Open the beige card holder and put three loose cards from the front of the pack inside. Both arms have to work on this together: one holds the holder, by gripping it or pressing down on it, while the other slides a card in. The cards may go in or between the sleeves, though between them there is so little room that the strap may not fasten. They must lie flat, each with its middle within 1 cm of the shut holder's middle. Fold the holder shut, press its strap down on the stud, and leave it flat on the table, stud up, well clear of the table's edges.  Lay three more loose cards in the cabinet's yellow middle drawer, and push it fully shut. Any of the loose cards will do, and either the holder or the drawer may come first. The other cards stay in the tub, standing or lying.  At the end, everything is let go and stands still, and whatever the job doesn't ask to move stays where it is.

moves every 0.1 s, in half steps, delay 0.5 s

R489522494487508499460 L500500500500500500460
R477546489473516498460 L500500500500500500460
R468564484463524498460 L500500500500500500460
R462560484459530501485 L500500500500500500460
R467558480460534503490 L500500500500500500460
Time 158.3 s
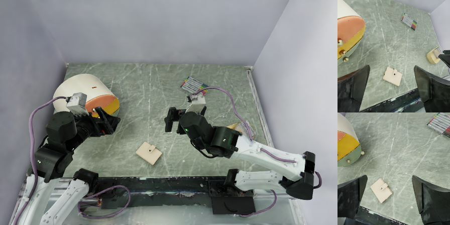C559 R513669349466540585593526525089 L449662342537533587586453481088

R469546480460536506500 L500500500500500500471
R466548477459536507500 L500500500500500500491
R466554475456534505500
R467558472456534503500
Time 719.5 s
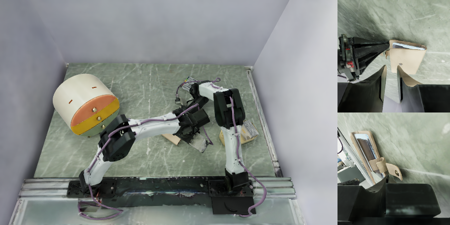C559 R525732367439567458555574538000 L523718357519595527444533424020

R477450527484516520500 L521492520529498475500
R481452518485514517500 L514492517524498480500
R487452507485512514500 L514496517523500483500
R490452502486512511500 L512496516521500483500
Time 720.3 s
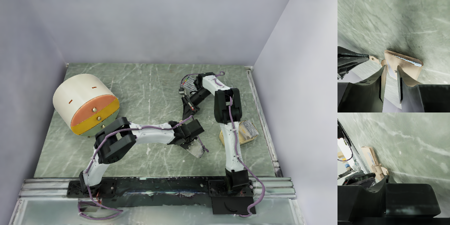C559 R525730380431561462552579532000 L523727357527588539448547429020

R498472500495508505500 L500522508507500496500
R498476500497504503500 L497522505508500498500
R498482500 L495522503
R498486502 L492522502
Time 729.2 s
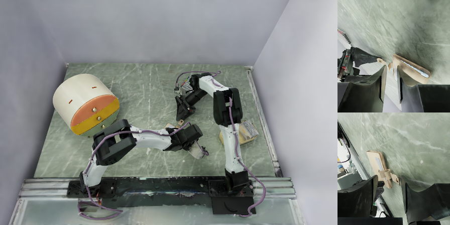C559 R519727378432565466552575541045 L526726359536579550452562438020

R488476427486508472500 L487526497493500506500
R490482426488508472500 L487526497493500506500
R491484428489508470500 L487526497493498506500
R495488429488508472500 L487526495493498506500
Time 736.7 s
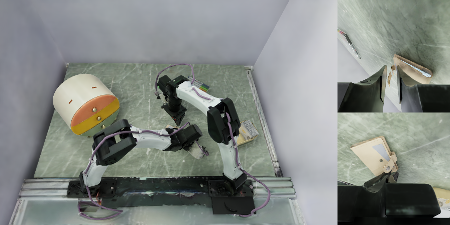C559 R517718366497600496576505565000 L527727359538578550453563438019

R503502495 L482524494491498508500
R501502494 L483524496491498508500
R501502496 L483524496491498508500
R503502495 L482524494491498508500
R503502495 L482524494491498508500
R501502496 L483524496491498508500
L482524494491498508500
L482524494491498508500
L482524494491498508500
R499508496503502495500 L483524496491498508500
R499518494507504492500 L483524496491498508500
R498524490507504492500 L483524496491498508500
R492522490509502494500 L482524494491498508500
R487516495511500496500 L482524494491498508500
R485512497510500500500 L482524494491498508500
R481512498511500502500 L482524494491498508500
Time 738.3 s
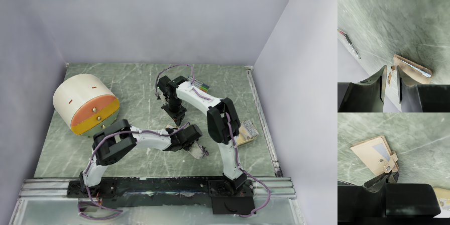C559 R518719365498600495577505564000 L527727359538578550453563438019

R479510498509500504500 L482524494493498508500
R478506503511500506500 L483524496493498508500
R477506505511500506500 L483524496493498508500
R478508505511500506500 L483524496493498508500
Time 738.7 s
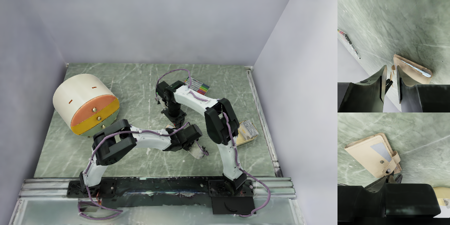C559 R518723362503600494578502563000 L527727359538578550453563438019

R479504509510500508500 L483524496493498508500
R479510507510500508500 L483524496493498508500
R478514505510500506500 L483524496493498508500
R478514505510500506500 L483524496493498508500
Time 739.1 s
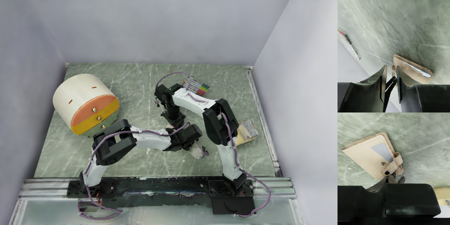C559 R518725360505600494578500563000 L527727359538578550453563438019

R478512505508500507500 L483524496493498508500
R478512505508500507500 L483524496493498508500
R478512505506500507500 L483524496493498508500
R478512505506500507500 L483524496493498508500
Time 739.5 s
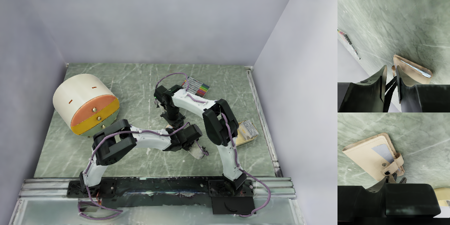C559 R518726360505600495578499563000 L527727359538578550453563438019

R478512505506500507500 L483524496493498508500
R478512505506500507500 L483524496493498508500
R478512505506500507500 L483524496493498508500
R478512505506500507500 L483524496493498508500
R478512505506500507500 L483524496493498508500
R478512505506500507500 L483524496493498508500
R478512505506500507500 L483524496493498508500
R478512505506500507500 L483524496493498508500
R481496506506500507500 L483524496493498508500
R485480507506500507500 L483524496493498508500
R481472518506500507500 L483524496493498508500
R480466529506500507500 L483524496493498508500
R478466529506500507500 L483524496493498508500
R479476525506500509500 L483524496493498508500
R478486519506498509500 L483524496493498508500
R477490517508498510500 L483524496493498508500
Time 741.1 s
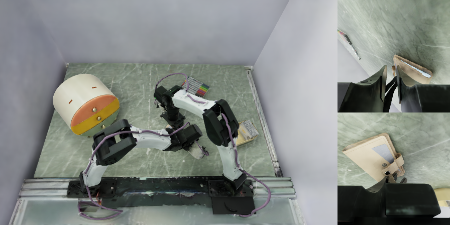C559 R518726360505600496578499563000 L527727359538578550453563438019

R477490517506498511500 L483524496493498508500
R477490517506498511500 L483524496493498508500
R477490517506498509500 L483524496493498508500
R479492517506498509500 L483524496493498508500
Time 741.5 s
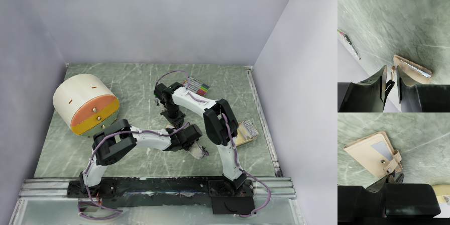C559 R518723361506600495578498562000 L527727359538578550453563438019

R481494514506498509500 L483524496493498508500
R486502511505500505500 L483524496493498508500
R490504508 L483524496493498508500
R490504508 L483524496493498508500
R491504508 L483524496493498508500
R491504508 L483524496493498508500
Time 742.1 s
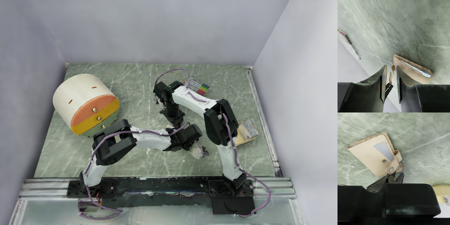C559 R517721362504600496578499563000 L527727359538578550453563438019

R491504508 L483524496493498508500
R491504508 L483524496493498508500
R491502508 L483524496493498508500
R491502508 L483524496493498508500
R491502508 L483524496493498508500
R491502508 L483524496493498508500
L483524496493498508500
R519502492496500493500 L483524496493498508500
R526500488494502489500 L483524496493498508500
R526500486494500489500 L483524496493498508500
R524490487494486491500 L483524496493498508500
